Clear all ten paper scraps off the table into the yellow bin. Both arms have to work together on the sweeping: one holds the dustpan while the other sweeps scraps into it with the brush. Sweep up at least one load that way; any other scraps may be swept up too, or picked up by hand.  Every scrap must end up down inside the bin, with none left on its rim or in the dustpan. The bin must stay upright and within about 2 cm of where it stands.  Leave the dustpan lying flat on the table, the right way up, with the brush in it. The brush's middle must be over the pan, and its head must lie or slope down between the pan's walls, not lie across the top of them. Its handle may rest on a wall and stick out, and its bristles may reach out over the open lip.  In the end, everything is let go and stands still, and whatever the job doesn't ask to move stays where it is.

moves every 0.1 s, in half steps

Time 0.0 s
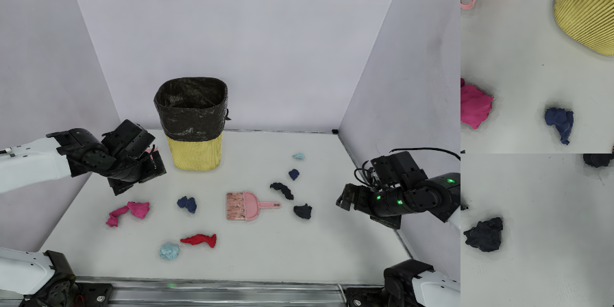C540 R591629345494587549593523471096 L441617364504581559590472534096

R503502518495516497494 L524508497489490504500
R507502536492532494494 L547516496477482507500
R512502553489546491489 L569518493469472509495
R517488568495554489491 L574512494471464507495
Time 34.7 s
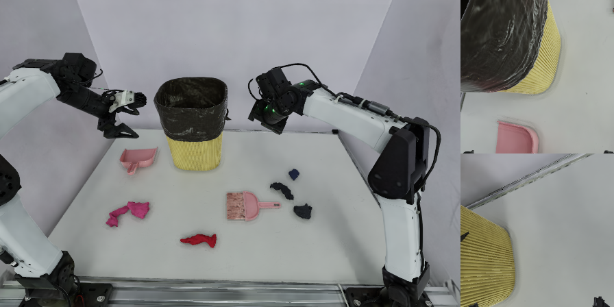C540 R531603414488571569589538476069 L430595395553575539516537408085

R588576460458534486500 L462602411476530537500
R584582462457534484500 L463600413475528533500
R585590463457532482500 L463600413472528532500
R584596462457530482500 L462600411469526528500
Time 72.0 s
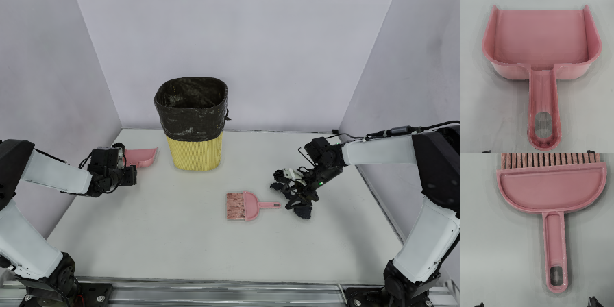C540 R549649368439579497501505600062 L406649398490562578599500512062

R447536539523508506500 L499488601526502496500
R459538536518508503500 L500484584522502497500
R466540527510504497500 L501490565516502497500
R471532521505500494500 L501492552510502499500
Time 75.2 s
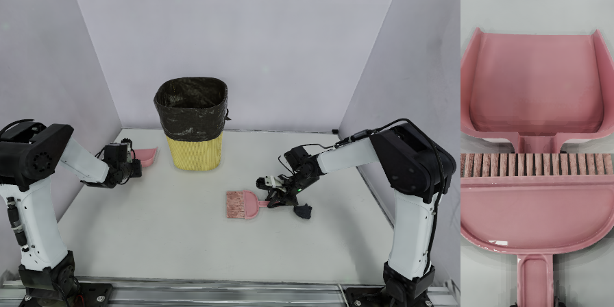C540 R539661373440580498499501600021 L405655414490558581599499513026

R517458495498498494481 L499476471500506500490
R530418497501498489490 L495454443498512501490
R544394501504496484490 L496446426498516501490
R552376505508496485490 L496440426500516500490
R552374513512494490490 L503454434500516500490
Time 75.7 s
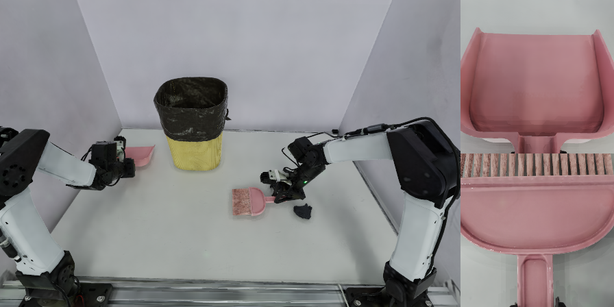C540 R545652373448585497500503600021 L405646406495556583600499507026

R556384512511494488490 L510480430494516500490
R561394507510492484490 L511494426490518501490
R562398506512492484490 L511492426492518500490
R547414502511492488490 L508494443494514500490
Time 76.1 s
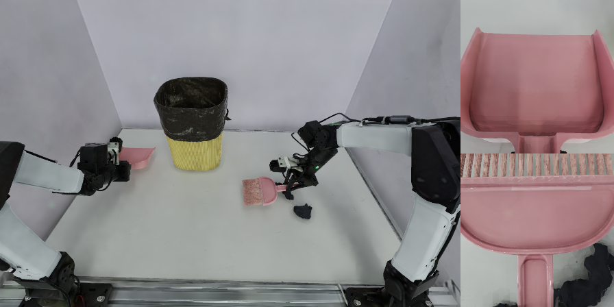C540 R553640376456590499499501600021 L406641398501556583600499499026

R552416505511490488490 L513492441494514500490
R557416508510490484490 L519492438494518500490
R563412514512490484490 L520494429492520500490
R573416520513490479490 L532488421494526500490
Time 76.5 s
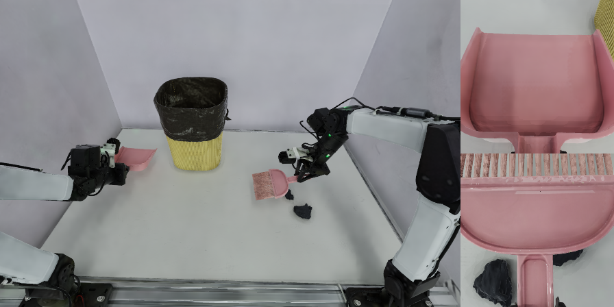C540 R562631379465594501497498600021 L408637391508555583600500491026

R579426520511490474490 L543488416494532500490
R583436518508488470490 L552492409492538500490
R587452524505488467490 L564500409490544501490
R590474527502486464490 L574504413488548502490
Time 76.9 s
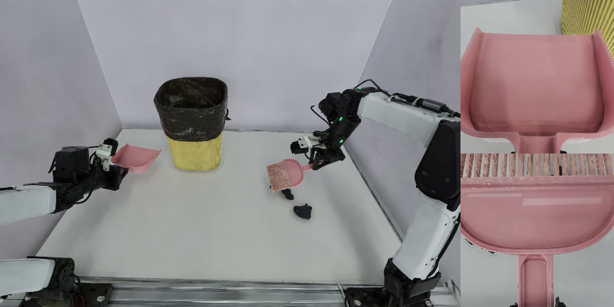C540 R574623384479598505495494600021 L414630382520552583597501476026

R589498531498486461490 L587516417485552500490
R586510536498486459490 L594524419484556501490
R574524542498486459490 L599528426484556503490
R564536545498486461490 L599530434486556502490
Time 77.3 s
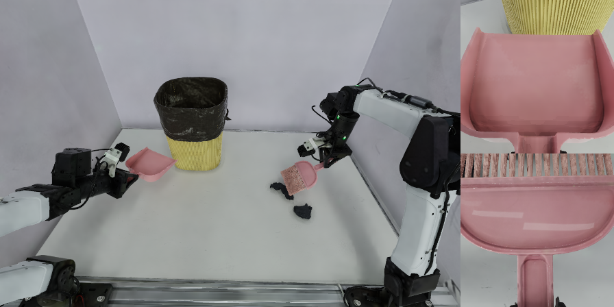C540 R584626389496600502490498599021 L425628375537553576590502456026

R547540538499488469490 L602526444488556502490
R533540532501490477490 L601520454490556501490
R519524528504492486490 L603518466492554500490
R509512522508494493490 L604510477496552501490
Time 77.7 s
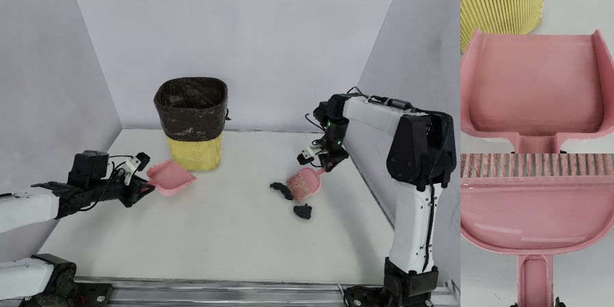C540 R590635393511599498486504599021 L441633368556559559573499432026

R503502516508494498490 L605502487499548498490
R501498510506494500490 L605496495503546497490
R501496504 L606494503505544496490
L605494508505542496490
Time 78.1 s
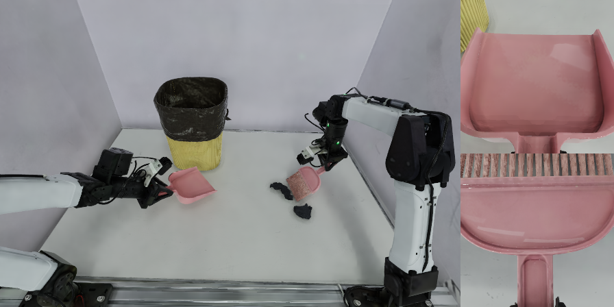C540 R590635395512599500486502599021 L456637368566562543557498418026

L605496508507540496490
L604500510505536496490
L602504511505534496490
R500496500 L600506513503532497490
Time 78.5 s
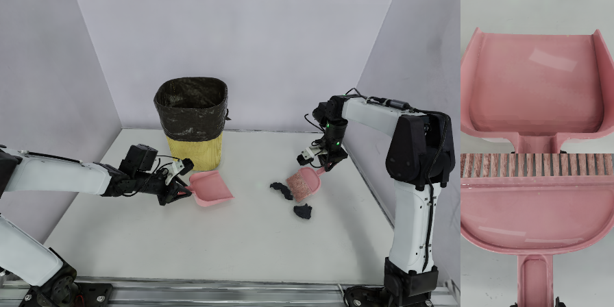C540 R590636395512599500484502599021 L471640370571563532542499409026

R500494500 L596508514503530497490
R500492500 L596512514501528498490
R500492500 L594514513501526498490
R500492500 L593518516499524498490
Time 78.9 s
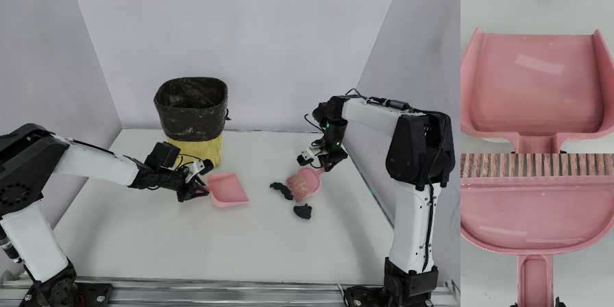C540 R590636395512599500483502599021 L485644375573564524532500405026

R500492500 L588520513499522498490
R500492500 L577518512498520499490
R500492500 L562516504498516501490
R500492500 L550514499496514501490
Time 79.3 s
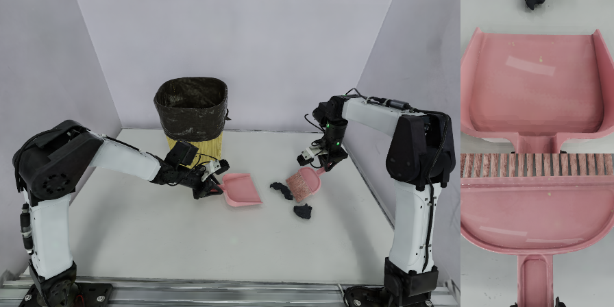C540 R590636395512599500483502599021 L495647379574564520525501403026

R500494500 L539514492496512501490
L533516490494510502490
L526518488492510502490
L524516489492508502490
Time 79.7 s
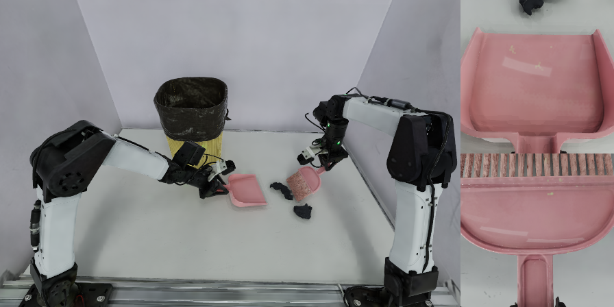C540 R590635395511599501483501599021 L500650381575564518522501403026

L521510487494508502490
L518510484494508502490
L518512482494508502490
L518516484494508502490
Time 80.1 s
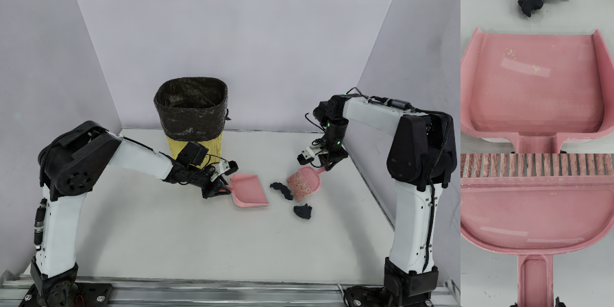C540 R590635395511599501483501599021 L502651382575564517521502402026

L516514485492506502490
L512508484494506502490
L509502483494506502490
L507502481494506502490
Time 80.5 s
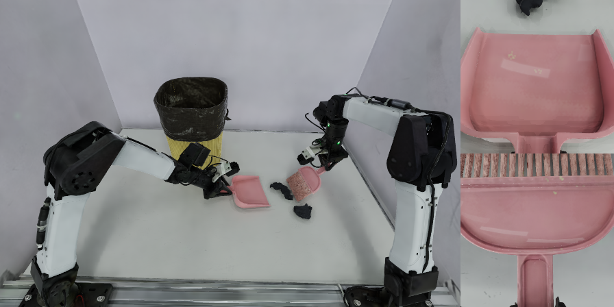C540 R590635395511599501483501599021 L503652382575565517521501402026

L507502481494506502490
L507502483494504502490
L505502484494504502490
L502502487
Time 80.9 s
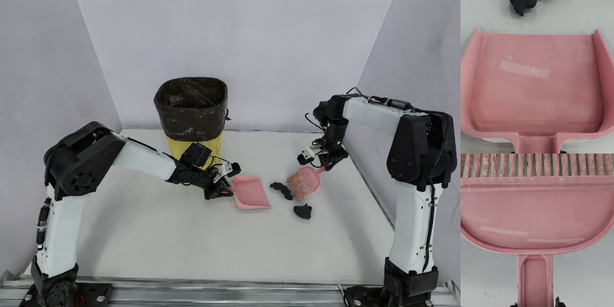C540 R590635395511599501483501599021 L504652381574565515519501402026

L500502492
L497502497
hold
hold
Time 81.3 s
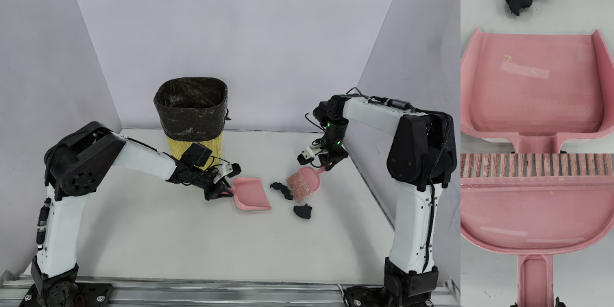C540 R590635395511599501483501599021 L504652380574565514518499402026

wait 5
R470500492500506500490 L498504499
R443500484498510499490 L498506499
R418500477498514499490 L498506499
R402500474498514499490 L498508499
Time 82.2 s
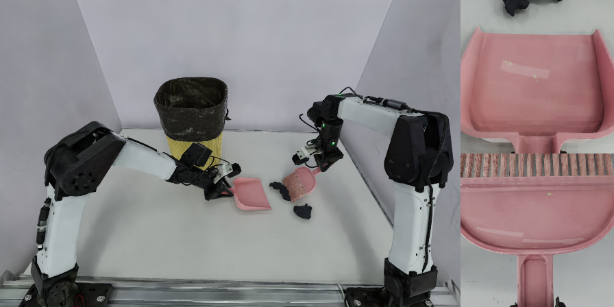C540 R584634393512599500487501599021 L504652380574565513518499402026

R400504474495508497490 L498508499
R404508475493506496490 L498508499
R418514477491502497490 L498508499
R424514484493500498490 L498508499
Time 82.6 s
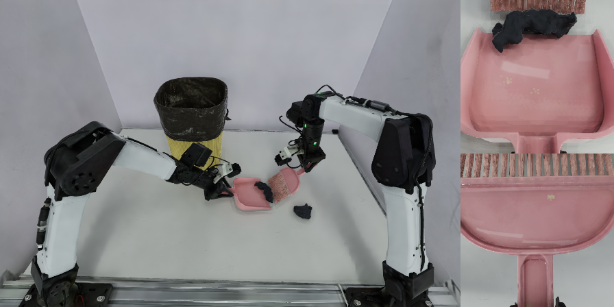C540 R569633390512599500487501599021 L504652380574565513518499402026

R430510490498496499490 L498508499
R441506499 L498508499
R449508503500494500490 L498508499
R469510501 L498508499
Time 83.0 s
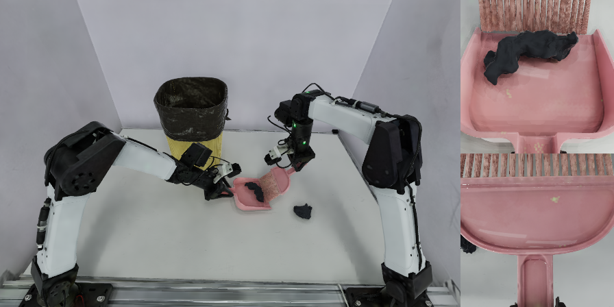C540 R561631390511599502485499599021 L504652380574565513518499402026

R484512501 L498508499
R516494497500496500490 L498508499
R539478497503496503490 L498508499
R548472494505494503490 L498508499
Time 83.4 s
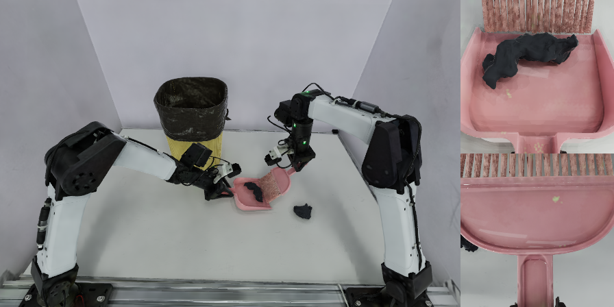C540 R563631389512599501484501599021 L504652380575565514518499402026

R564460491512492505490 L498498499501500498490
R568454490517488507490 L498490499501500496490
R571460487519484509490 L497482497502500493490
R574468488519484507490 L505456496509500481490
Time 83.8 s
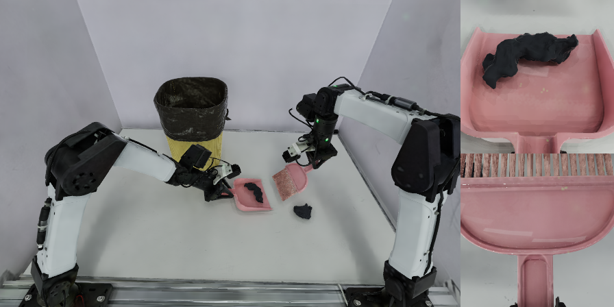C540 R574624386510599506484496599021 L504653379576564513518500402026

R574476490518484505490 L513432494515500466490
R574488490516486504490 L522410491521500454490
R574496488515486502490 L534384496525500446490
R575506485510490499490 L551362501531502438490
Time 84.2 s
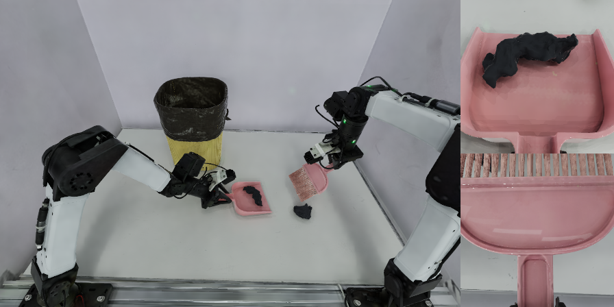C540 R590620381509599513482489598021 L503654375582555515519498402026

R546508494508490500490 L550360512531502444490
R544514493504490499490 L557350503534506441490
R546528488498492499490 L563368481527506452490
R562542477491496497490 L569384458519504461490
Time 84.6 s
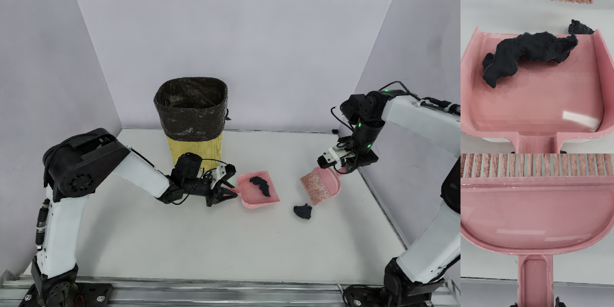C540 R597620379510599514481489597021 L508646375590540518519502402026

R569546473488500495490 L571400445513504467490
R553556475485502498490 L559428446505498488490
R537566478483500499490 L542452460498492507490
R519566486487498498490 L528472475497488524490
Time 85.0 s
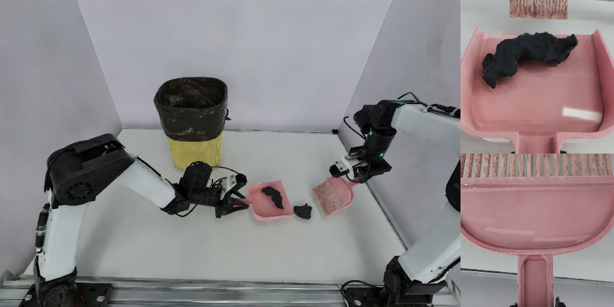C540 R608627373511599505486497599021 L517645362591540511513498401026

R506564492489496499490 L519484481495486533490
R498550499492496500490 L518476499499488525490
R497540505494496500490 L516476504503490524490
R495532506 L514474506506492521490
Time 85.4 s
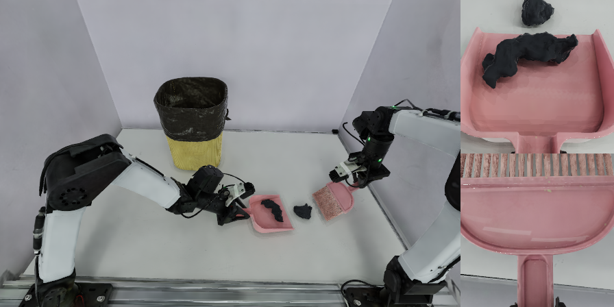C540 R609631372512599503486499599021 L517652357581557510517494402026

R497530503 L516470505508494519490
R496528501 L520468504509496516490
R496528499496496499490 L521468506510498512490
R496528499494496500490 L515476508507498510490
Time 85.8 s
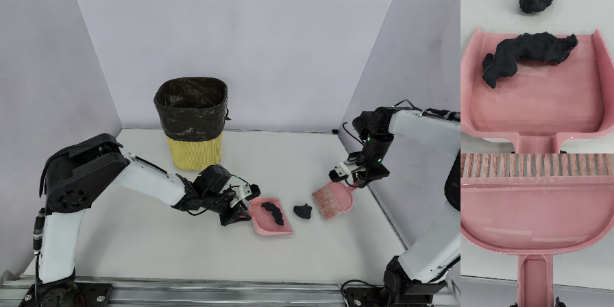C540 R609632373512599503486499599021 L519652357576564511518496402026

R498528499494496500490 L512484507507498508490
R498522501 L510492505505498509490
R498514501 L511498503505498511490
R498506501 L509500503505498511490
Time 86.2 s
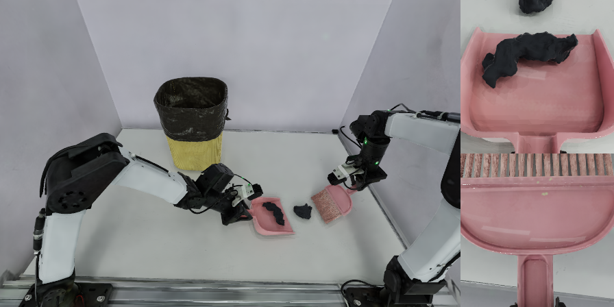C540 R609635372512599500485501599021 L519652357575566511518497402026

L507500502505498509490
L502502501502498508490
L502500501502498508490
L502500501502498506490
L502500501502498506490
